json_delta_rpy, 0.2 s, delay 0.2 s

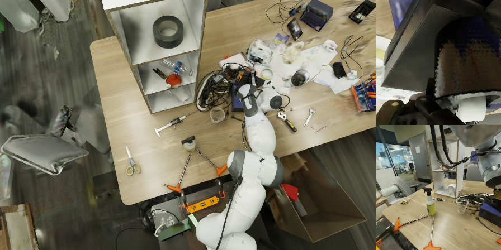R 725 -445 167, 61 -11 -79, 25 97 5, 60. Camera 239 118 1427, 26 -8 -96, -25 -97 2

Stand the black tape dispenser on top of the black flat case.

{"arm": {"grip": 0.24}}
